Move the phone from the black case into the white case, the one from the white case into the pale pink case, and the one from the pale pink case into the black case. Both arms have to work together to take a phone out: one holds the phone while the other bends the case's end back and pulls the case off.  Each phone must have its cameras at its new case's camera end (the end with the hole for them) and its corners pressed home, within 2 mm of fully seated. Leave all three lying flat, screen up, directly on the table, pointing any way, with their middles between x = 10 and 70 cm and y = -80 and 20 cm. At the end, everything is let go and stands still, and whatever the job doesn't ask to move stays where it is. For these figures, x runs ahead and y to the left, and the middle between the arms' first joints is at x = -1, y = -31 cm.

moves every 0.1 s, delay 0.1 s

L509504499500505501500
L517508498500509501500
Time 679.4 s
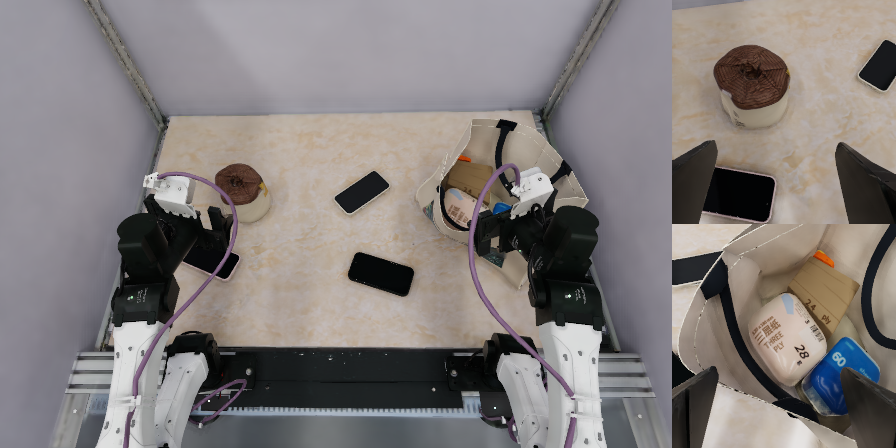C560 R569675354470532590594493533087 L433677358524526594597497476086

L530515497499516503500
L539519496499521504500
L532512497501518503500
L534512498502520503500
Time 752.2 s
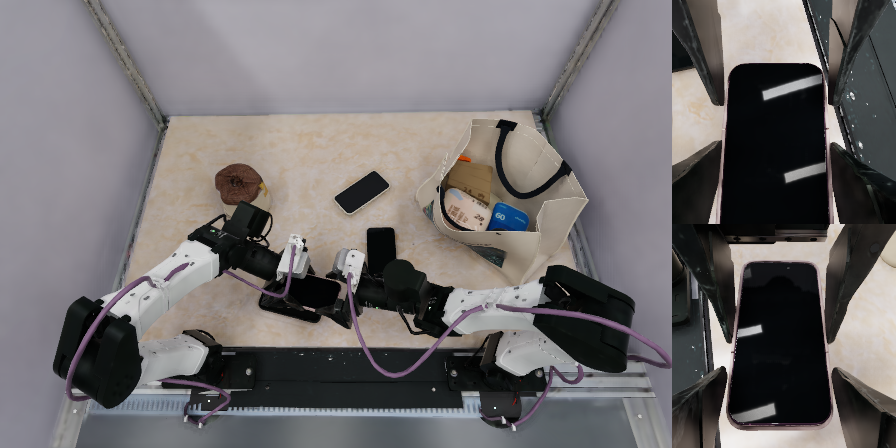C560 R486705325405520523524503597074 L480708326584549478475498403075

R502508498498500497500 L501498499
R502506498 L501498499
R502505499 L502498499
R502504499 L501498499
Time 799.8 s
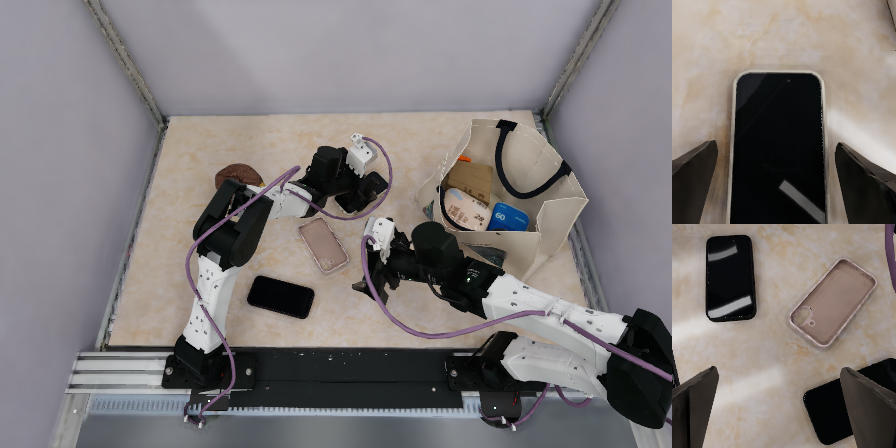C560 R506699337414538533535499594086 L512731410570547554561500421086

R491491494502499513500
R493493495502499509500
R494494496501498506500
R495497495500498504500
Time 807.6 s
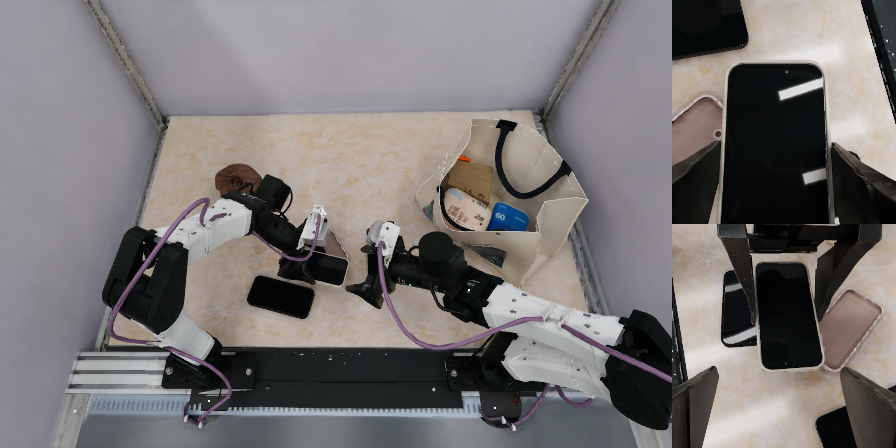C560 R503696335409526532534501594086 L485716343579555474475489404075

L506464496509508487490
L507464497509508487490
L507464498509507487490
L508465501508506487490
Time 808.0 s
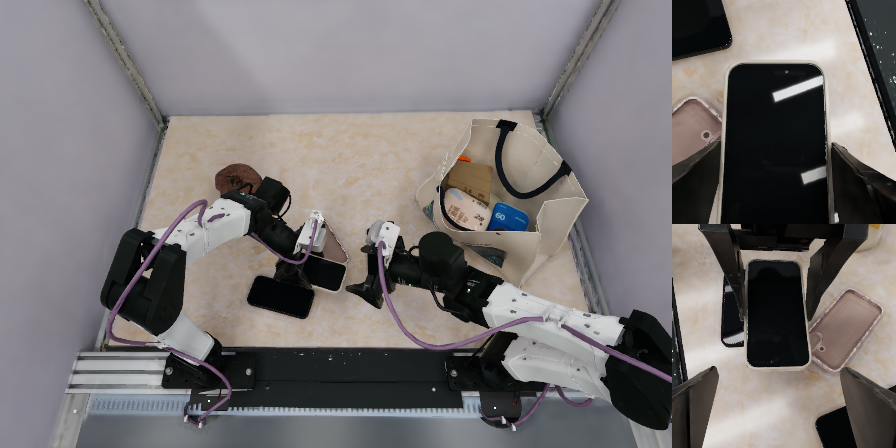C560 R503696335409526532534501594086 L484716340578555470471489405075

L510466504508505487490
L511466506508504487490
L511467507508503487490
L511468506508503487490
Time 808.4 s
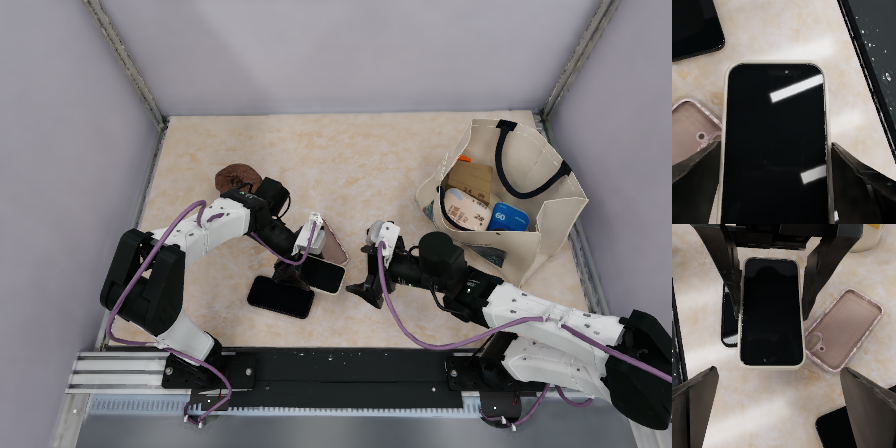C560 R503696335409526532534501594086 L483715339578555468468490406075

L510471505507503488490
L507479502505502491490
L505489500501501494490
L502498499
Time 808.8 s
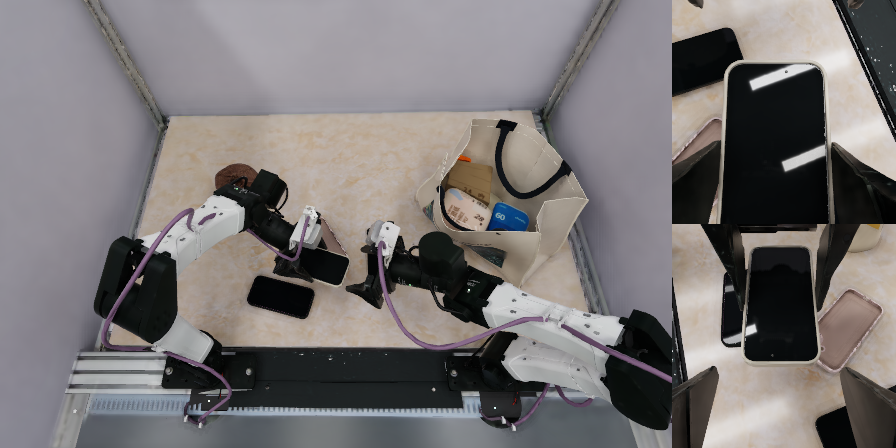C560 R503696335409526532534501594086 L486707341582549470466500406075

hold
L500503500
L499504500
L499504500
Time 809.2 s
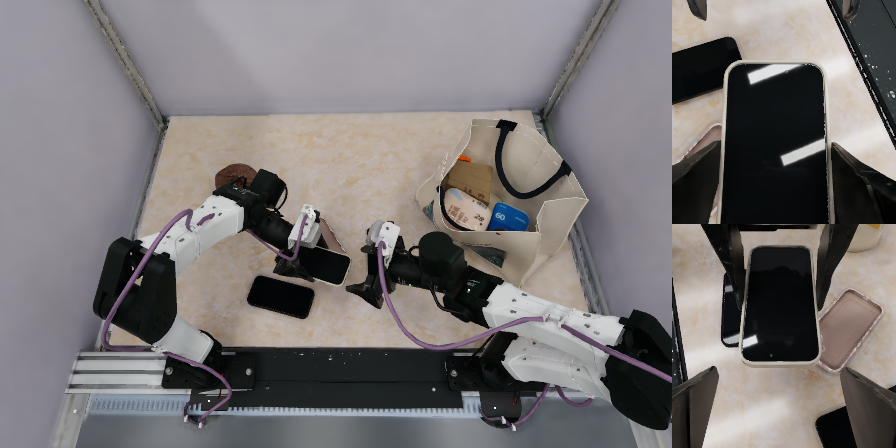C560 R503696335409526532534501594086 L486706341583547470466500406075

L499504500
L499504500
L499504499
L499504499
L499504499
R489501504 L499504499
R479502508 L499503499
R479502508 L500502500
R478502507501500500500 L500502500
R480499507
R479497508
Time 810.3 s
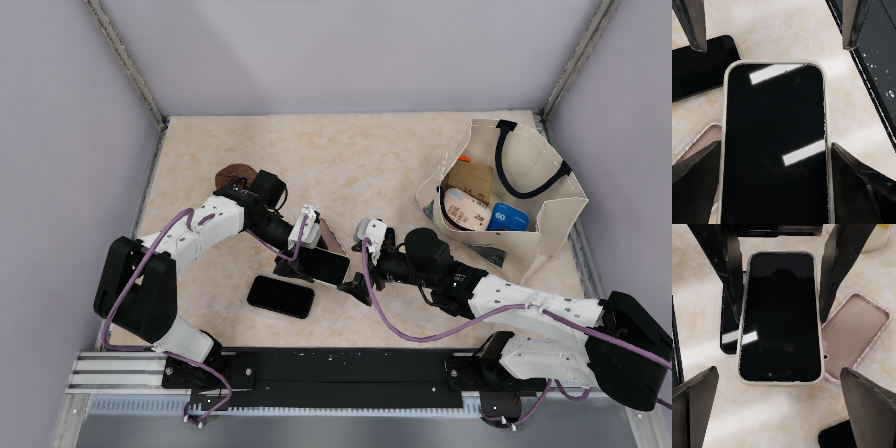C560 R497698337409528531532502595086 L486707341583547470466500406075

R480499508
R485500507
R488501505
R491503504
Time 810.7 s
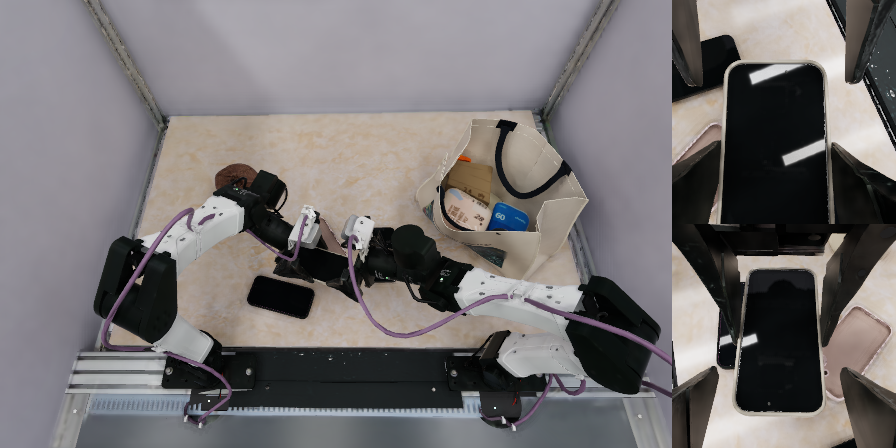C560 R492698339409527531532501595086 L486707341583547470466500406075

R492506503501501501500
R492508503
R492508502
R494506501
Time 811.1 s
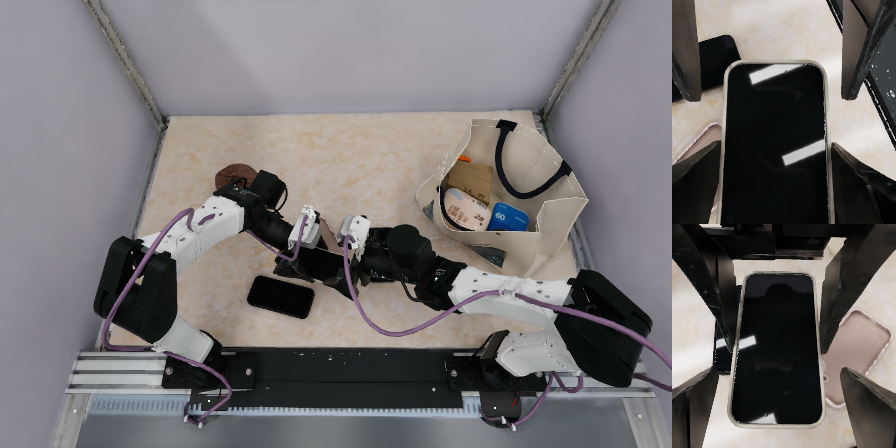C560 R491699340409527531532500595086 L486707341583547470466500406075

R496503500
R497502500
R498503499
R498503499
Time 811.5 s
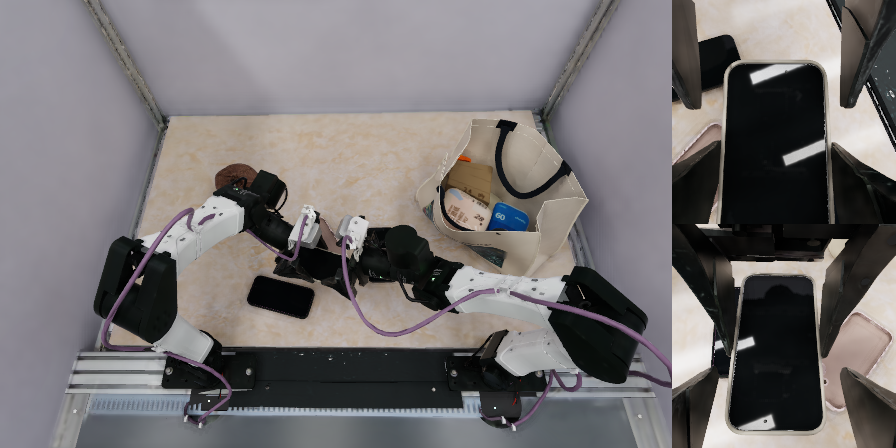C560 R490700340409526531533500595086 L486707341583547470466500406075

R499504499
R500505499
R501505500
R501504499
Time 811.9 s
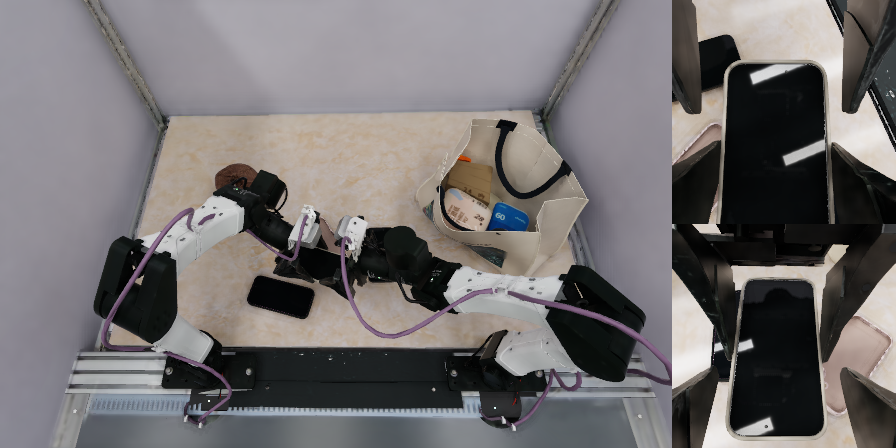C560 R489699340409525532533499594086 L486707341583547470466500406075

R501504499
R501504498
R501504498
R501504498
R502504499
R502503499
R501502500
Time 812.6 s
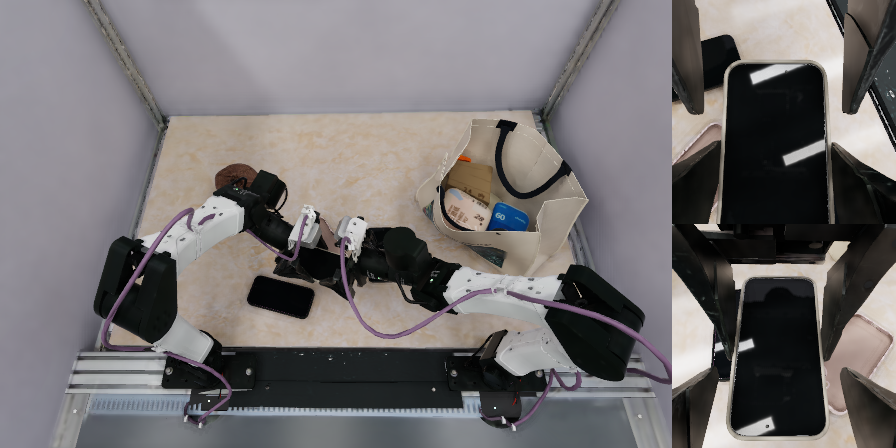C560 R489700340409526532533500594086 L486707341583547470466500406075

R501504500500500499488
R502506499500500499488
R503509499500500500491
R503509499
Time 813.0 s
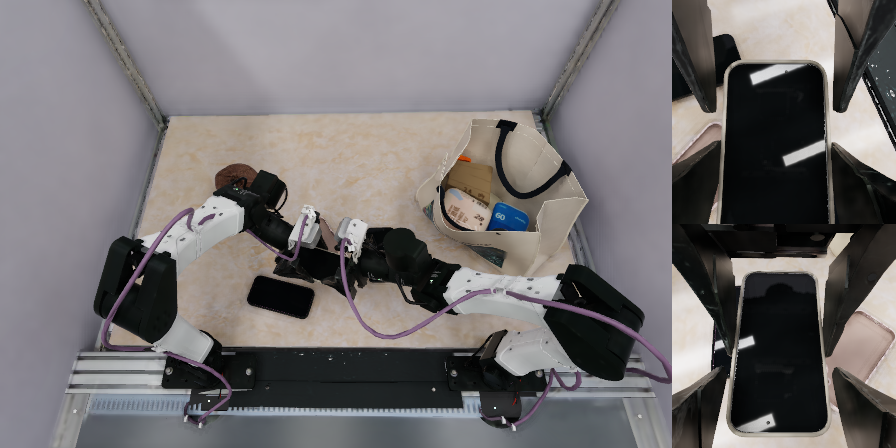C560 R490701340409527532533500594075 L486707341583547470466500406075

R502508499
R501504500
R501504500
R501503500
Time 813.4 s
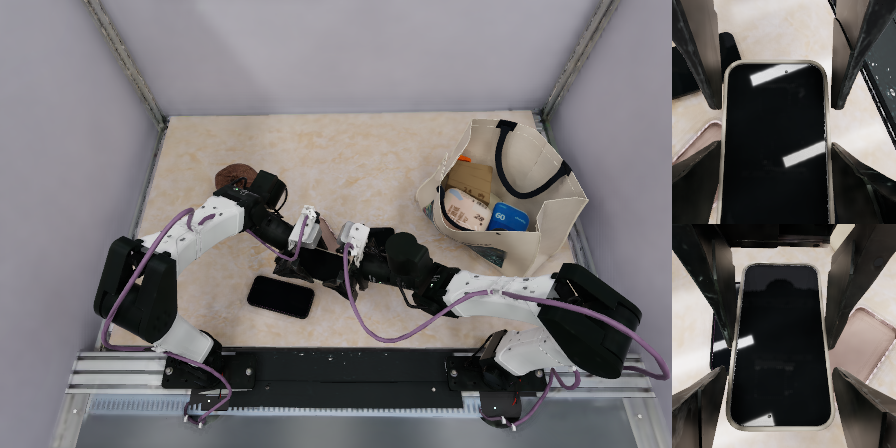C560 R490703339409525532533500594075 L486707341583548470466499406075

R501503500
R502503500
R501503500
R501503500
R501503500
R501503500
R501503500
R501503500
R501503500
R501503500
R501503499
R501502499
R502504500
R503507501
R503509500
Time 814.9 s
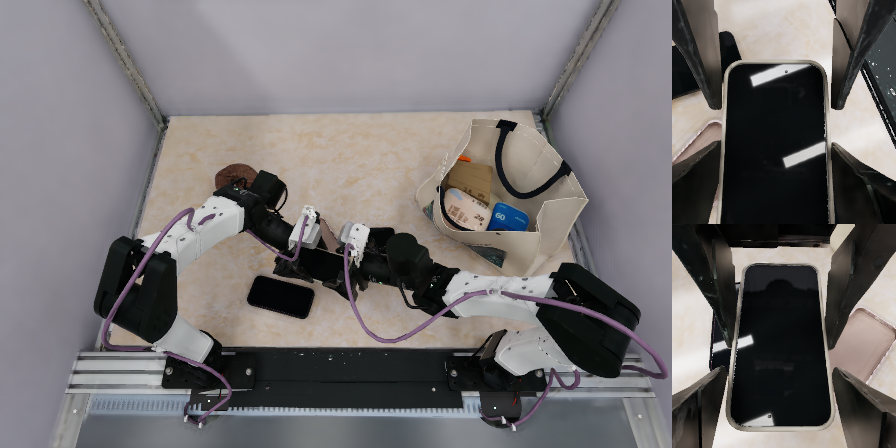C560 R490703339409525532533499594075 L486707341582548470466499406075

R503511499
R504512499 L500498500
R504513499 L501497500
R505514499498500497500 L501497500
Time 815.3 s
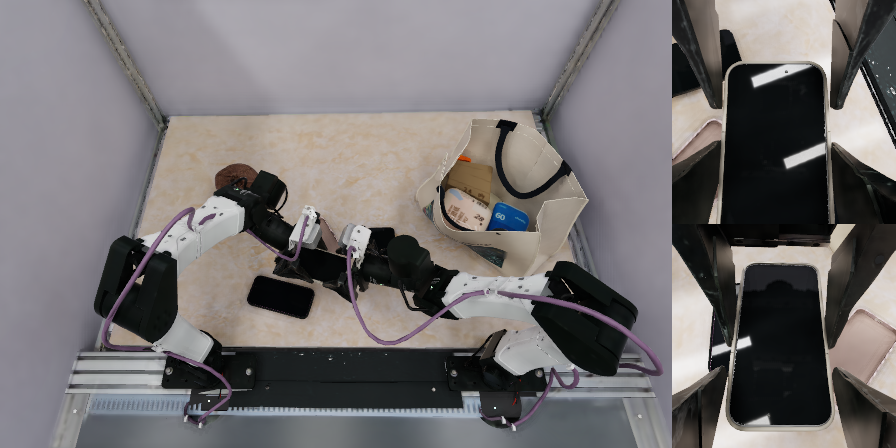C560 R490704339408523532533499594074 L486708341582548470466499406075

R505516499498500496500 L501497500
R505515499498500496500 L501497500
R505515498498500496500 L501497500
R505515498497500495500 L501497500
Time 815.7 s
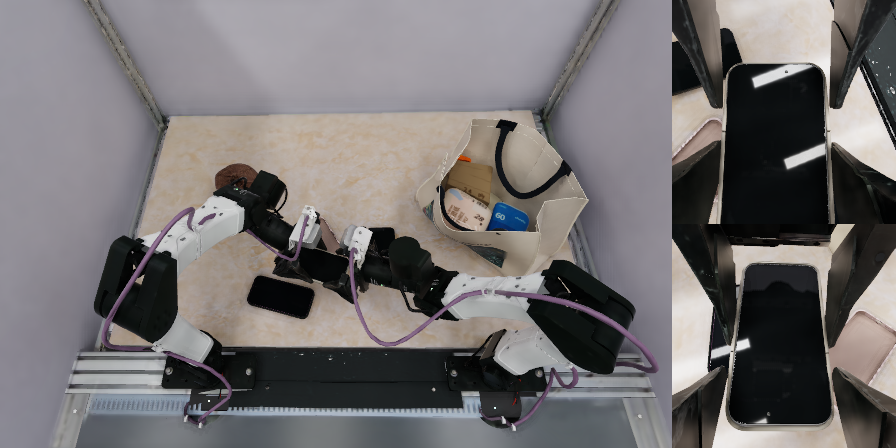C560 R490705339408521532532499595074 L485708341582549470466499406075

R505514498497500495500 L502497500
R505514499497500495500 L502497500
R505514498497500495500 L502497500
R505514498497500495500 L501497501
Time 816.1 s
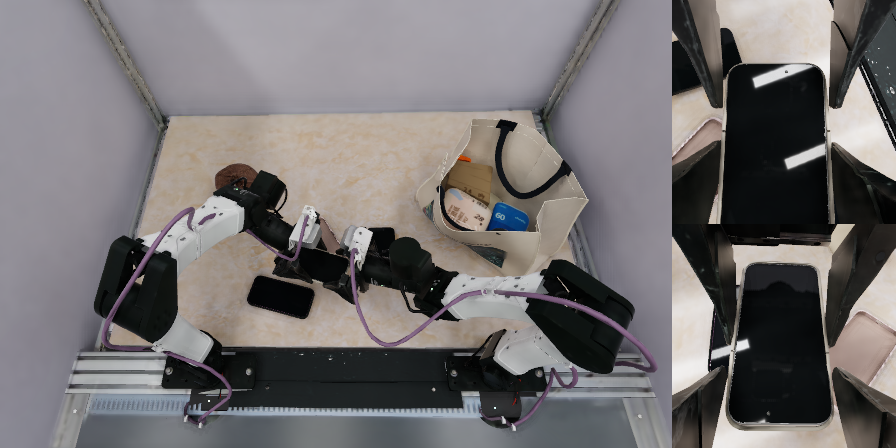C560 R490705339408521532532499595074 L485708341582549470467498406075

R505513498497500495500 L501497501
R504512498497500495500 L501497500
R504511499498500496500 L502497500
R503509499498500497500 L502497500
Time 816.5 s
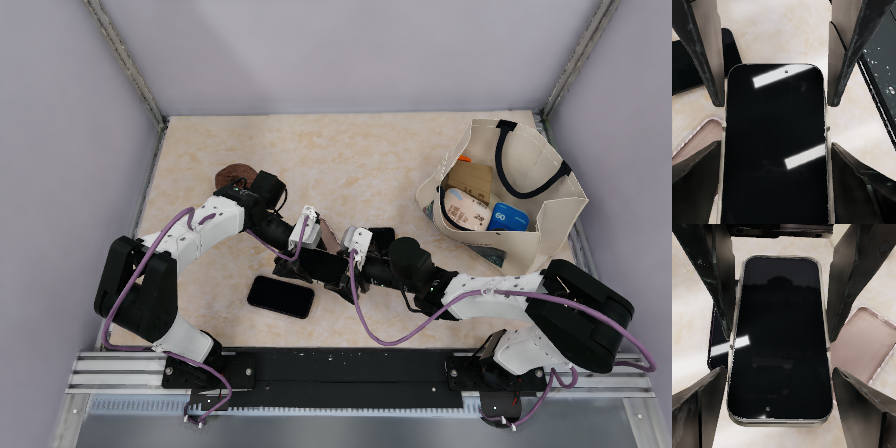C560 R490706339408523531532499595074 L485708341582549470467498406075

R502507499 L501497500
R502506499 L501497501
R502506499 L501497501
R502505500 L501497500
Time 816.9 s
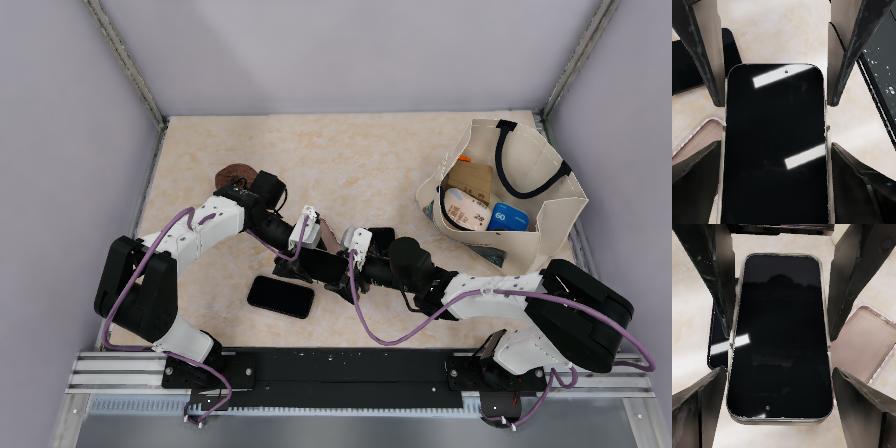C560 R491706339408523531531499595074 L485708341582549470467498406075

R502505500 L501498500
R502504500 L501498500
R501504500 L501498500
R502503500 L501498500
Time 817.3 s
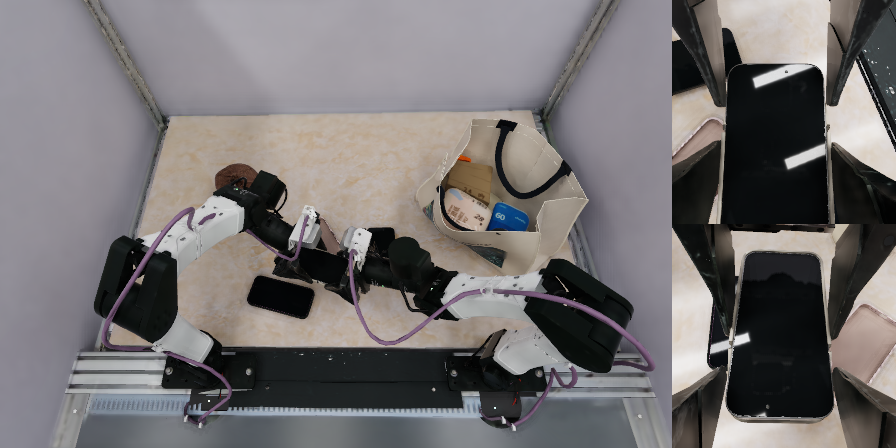C560 R491707339408524531531499595074 L485708341582549470467498406075

R501503500 L501498500
R501502500 L501498500
L501498500
L501498500
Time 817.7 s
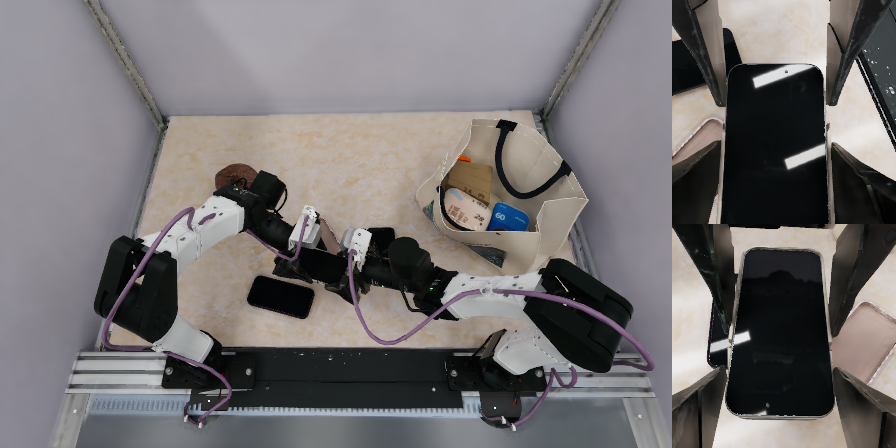C560 R491707339408525531531499595074 L485708341582549470467498406075

L501498500
L501498500
L501498500
R500498501497501502500 L501498500
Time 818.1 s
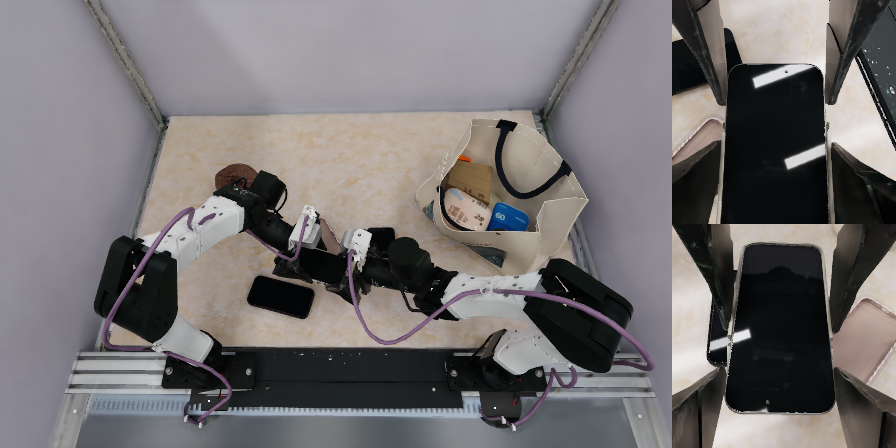C560 R491708339408526531531499595074 L485708341582549470467498406075

R500498501495501503500 L501498500
R499498501493501503500 L501498501
R499498501493501503500 L501498501
R499498501494500503494
R497496499498499502494
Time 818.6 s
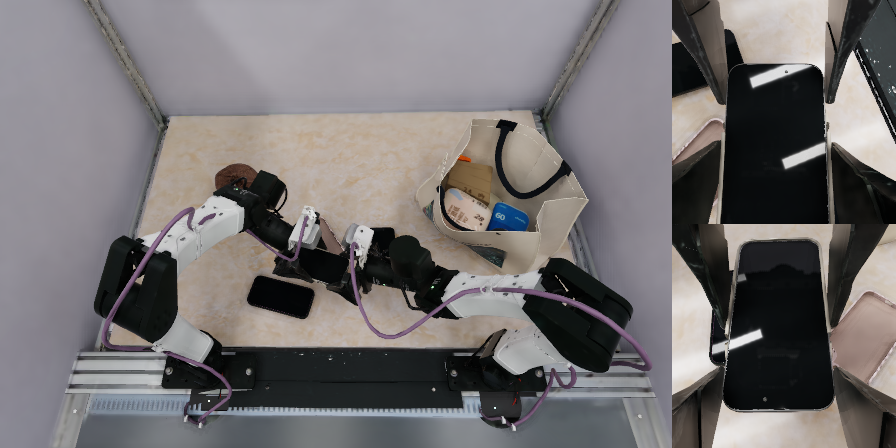C560 R492709339409526531533506594075 L486708341582548470466500406075

R497495499500498502494
R497495499500499502505
R497495499
R497495499
R497496499
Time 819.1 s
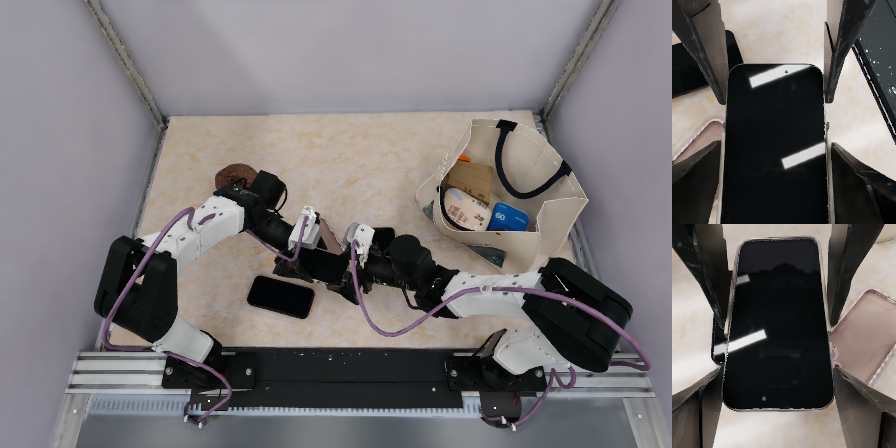C560 R492709339408526530533507594074 L486708341582548470466500406075

R497497499503499500500
R497498499506499499500
R497498499508499499490
R498499501509500498490
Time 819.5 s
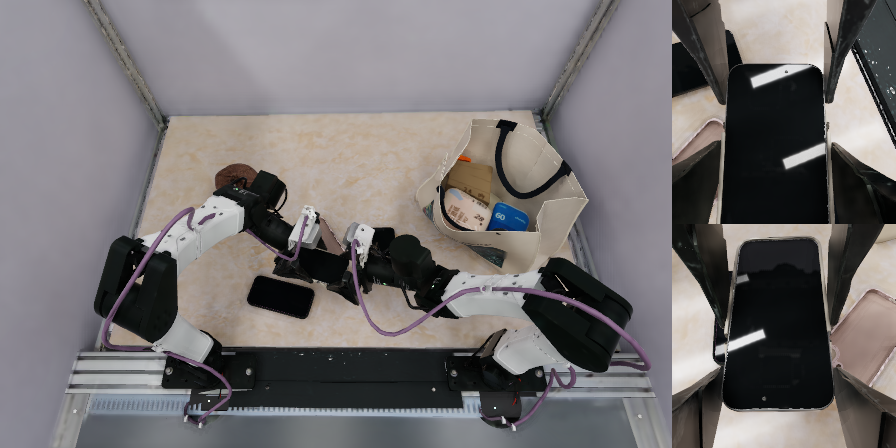C560 R492709339408526530533508594074 L486708341582548470466499406075

R498499501509500498490
R499500501508500498490
R499500500508500498490
R499500500508500498490
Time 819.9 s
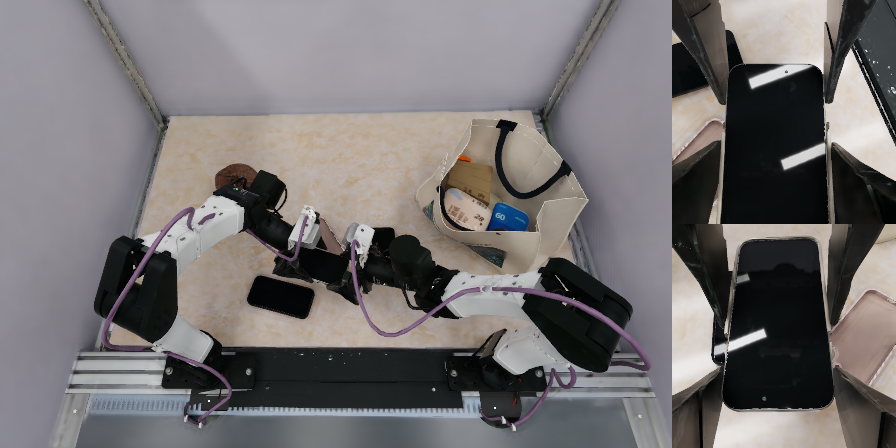C560 R492709339408526530533507594074 L486708341582548470466500406075

R499500500508499498490
R499500500508500498490
R499500500509499498514
R499500500509499497500
R499500500511499497500
R497499497512498497489
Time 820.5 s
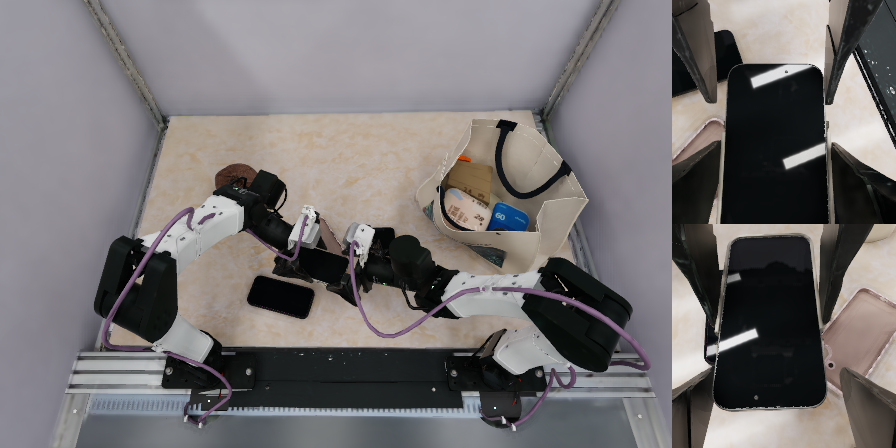C560 R492709340409527533535505594085 L485707341582548470466499406075

R497499495512497497488
R497499496513498496491
R499500499511499497493
R499499499510499497493
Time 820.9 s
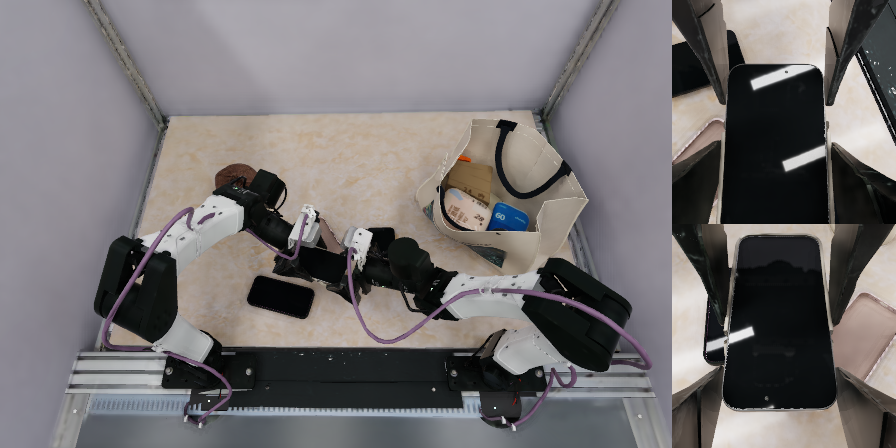C560 R492709340409527533534500594075 L486707341583548470467499406075

R499498499508499499494 L500501499
R499498499508499499504 L500502498
R499498498507499499500 L499501498
R498498498506498499500 L499502498
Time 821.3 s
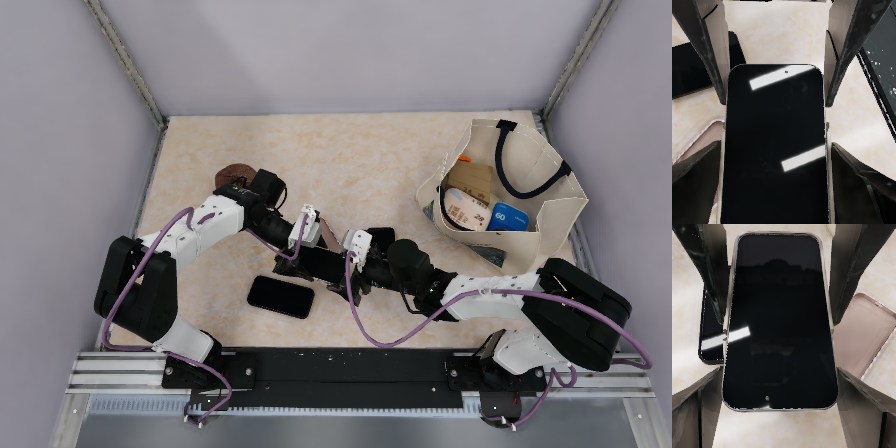C560 R492709340410526534534497594075 L486707342583548471466500406075

R498498498505498499500 L499502498
R498498498502498500500 L499502497
R499498498500498501500 L499502497
R499499498498498502490 L499502497
R499499499496498502490 L499502497
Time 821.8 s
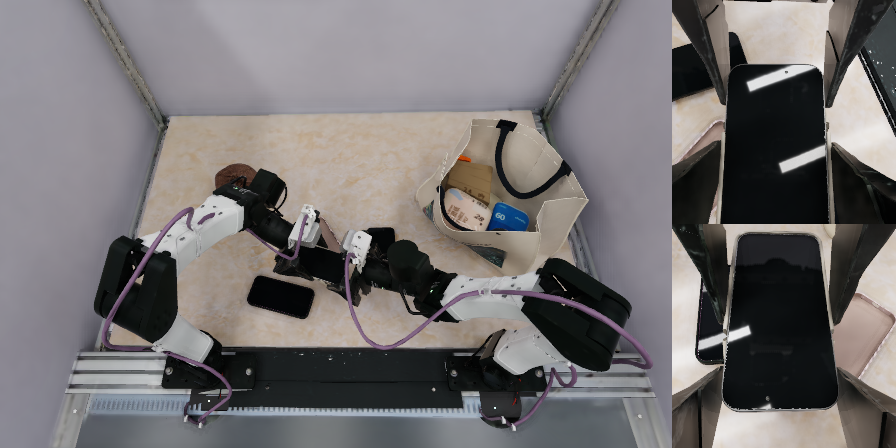C560 R492709340410526535535496594074 L486707342583548471466501406075

R499499499496498502490 L499502497
R499499499496498502490 L499502497
R498499499497498502490 L499502497
R498499499497499502490 L499502498
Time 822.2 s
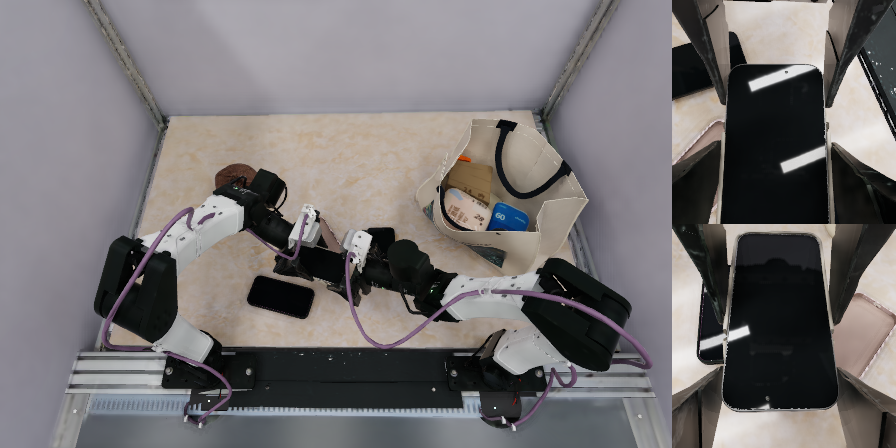C560 R492709340410526534534497594074 L486707342583548471466500406075

R499498499497499502490 L499501498
R499498500
R499498500
R498498499
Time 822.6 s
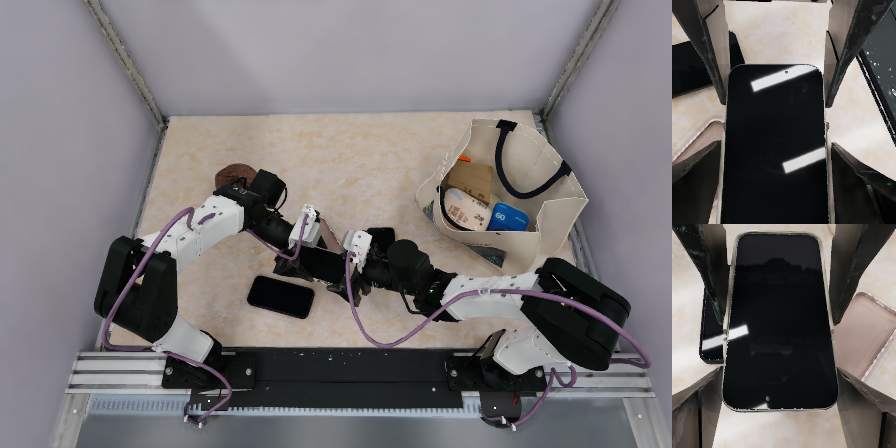C560 R492710340410527533534498594074 L486707341583548471467499406075

R498498499
R498497499
R498497499
R499497499
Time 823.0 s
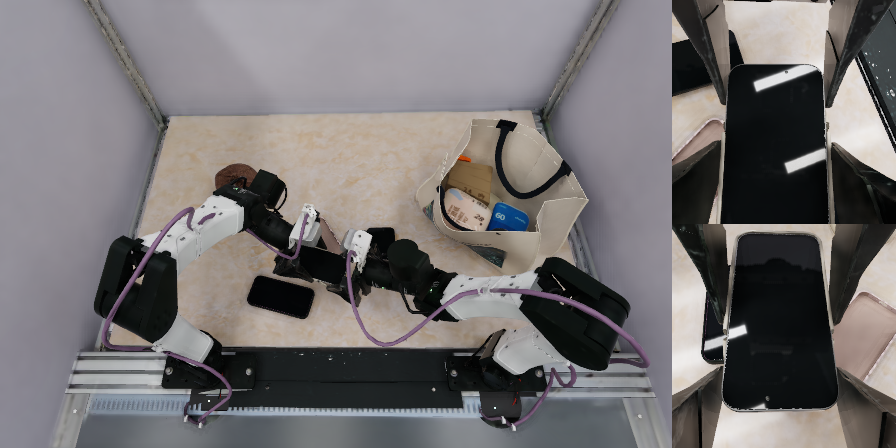C560 R492710339409526533534499594074 L486707341583548470467498405075

R499497499
R499498499
R499497499
R499498500499499501514
R499498500498499501500
R499498501497500502496
R497487506499502506488 L496508504502499505490
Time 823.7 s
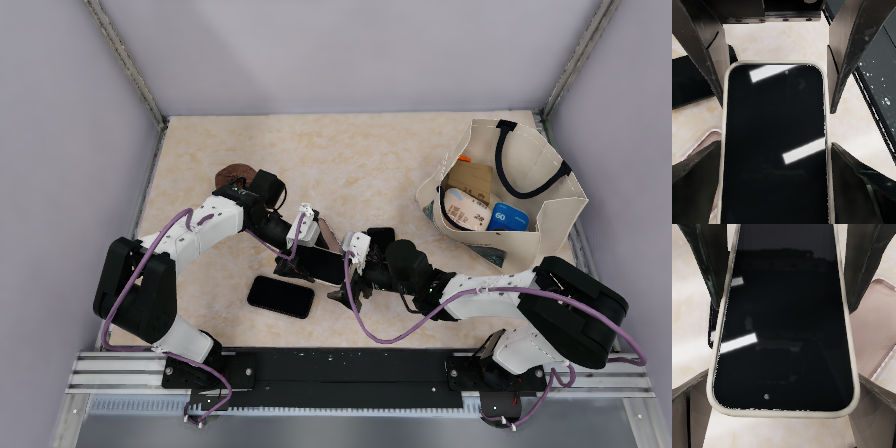C560 R492714337410532528531503595084 L487704340585543469465500406075

R495478510501503509491 L494514505502498508490
R494477510501503510500 L494515506501498509490
R494476511503502509495 L494515506501498509490
R493476511505502509495 L494514506501498509490
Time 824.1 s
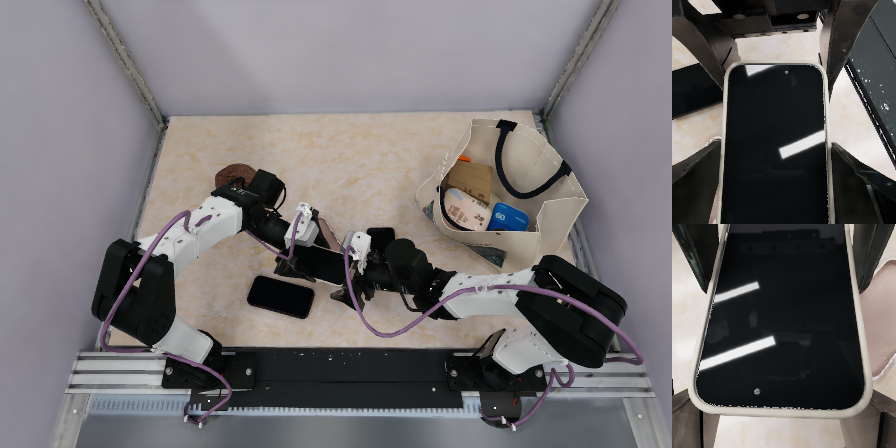C560 R493715336410534526531510594073 L487703340585541468465501406075

R493475511507502508500 L494513505501498508490
R492474512508503509500 L495511504501498507490
R492473512509503509500 L496508504501499506490
R492473512509503509500 L497506503501499504490
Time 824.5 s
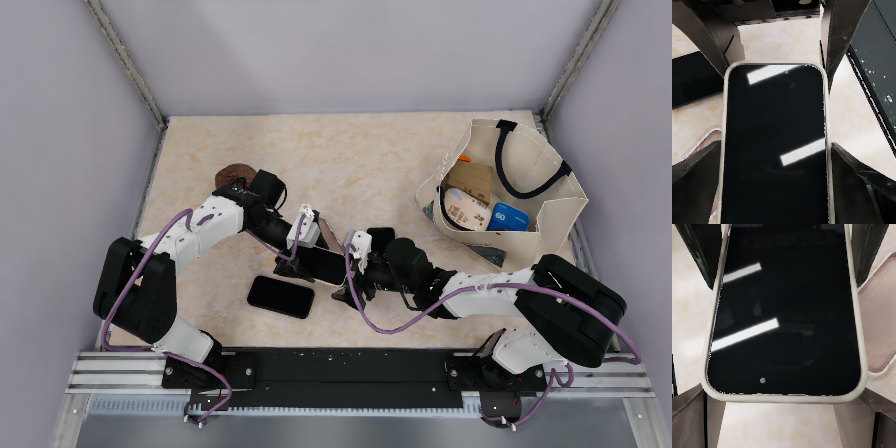C560 R494716336410536526532512594069 L486706340584545469465500406075

R492473512509502509500 L498504502
R492473511508502509500 L498502501
R492475509510501508500
R491476507512500506500
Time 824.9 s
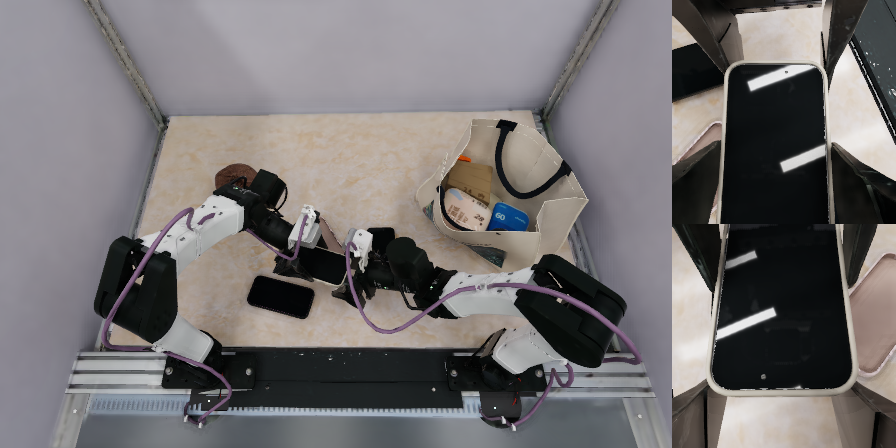C560 R494716337410535528533511594069 L486707341583548470466500406075

R492477507514500506491
R492478505515500505491
R491477504514499505492
R491477503513498506490 L499501497
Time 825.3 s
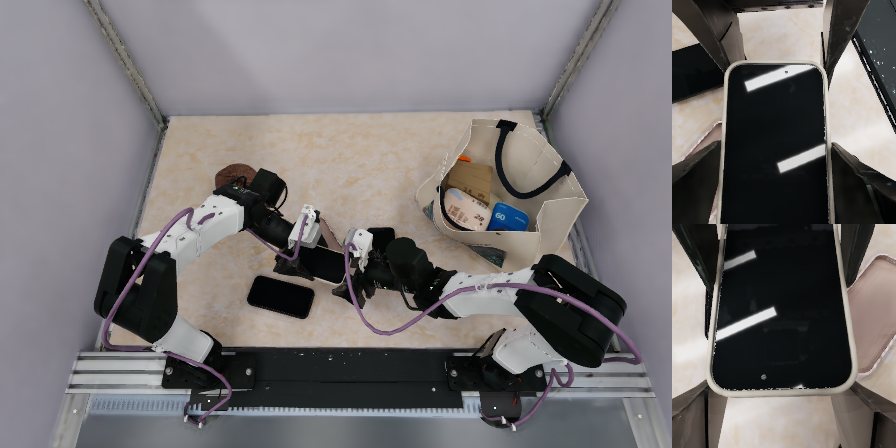C560 R494716338411535530535509593068 L486707342583548471465502406075

R491477503512497506490 L500500497
R491477502512497506490 L500500497
R491477502512497506490 L500500497
R491477502512497506504 L500500497
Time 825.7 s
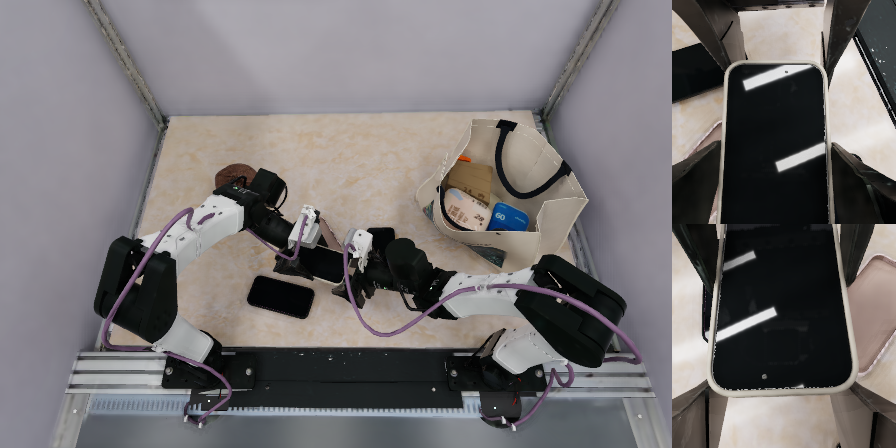C560 R494716339412535531536508593067 L486707342583548471465503406075

R492478502511497506500 L500501496497499500490
R492480502509497506490 L500502496496499501490
R492481502508497506490 L500503496496499501490
R492482501506497507504 L500503496495500501490
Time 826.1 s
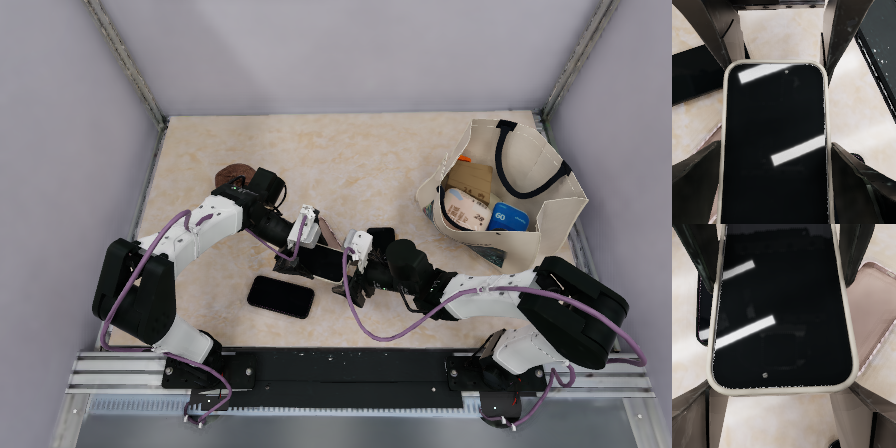C560 R494715339412534533536503593067 L486706342583548472465505406075

R492483501505497506500 L500503496495500501490
R492483500505497506500 L500504496495500501490
R492484500504497506500 L500504496495500501490
R492484500503498506500 L500504495495500501490
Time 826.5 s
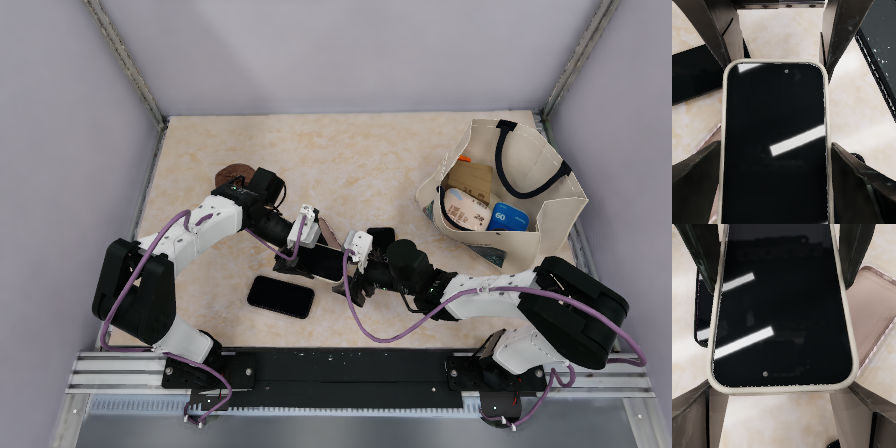C560 R494714340412533533535501593067 L486706342583548472466505406075

R492485500502498506500 L500503496496500501490
R494488501499500506500 L502503498
R497495501496501504500 L504502500
R499503500494501501500 L504502501503502498490
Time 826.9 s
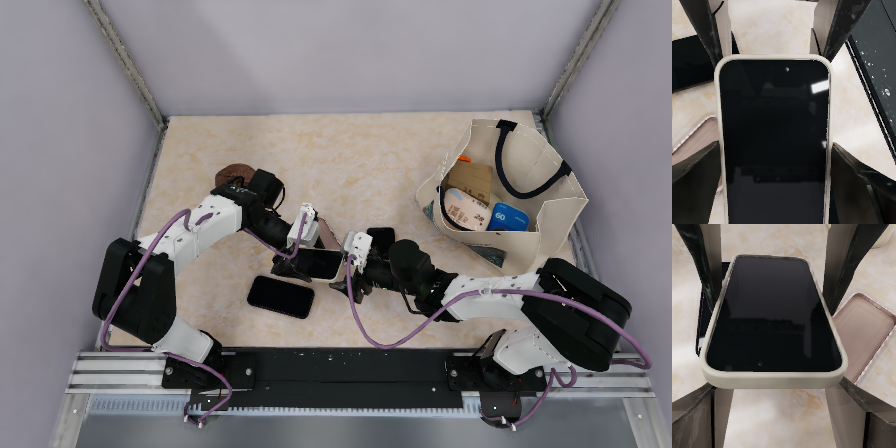C560 R492710340409526533533495594062 L485706341582548470468497405075

R499504499494501500500 L504501502503502498490
R500505500495501500500 L504500502504502498490
R500505500495500500500 L503500502504502498490
R500504500496500500500 L503499502504502498490
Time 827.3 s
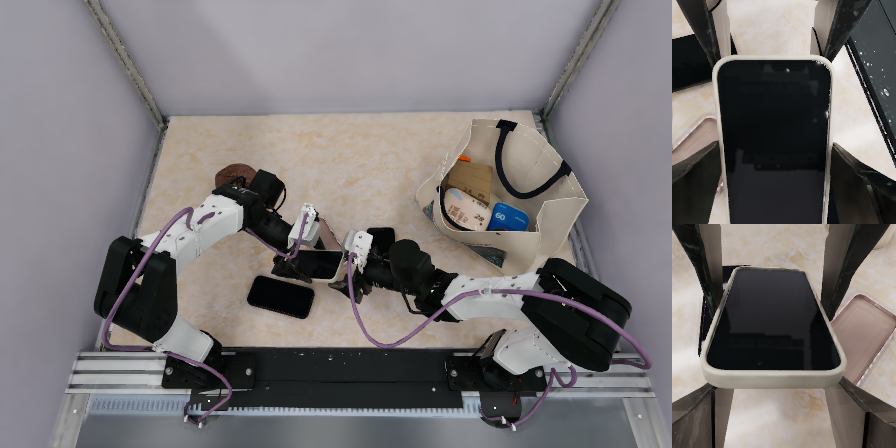C560 R492709340409526533533497594061 L485707340582548470468496405075

R500505500497500499500 L503499502504501498490
R500505501 L503498502504501498490
R500505501 L502498503504501498490
R500505501 L502497503503501498490
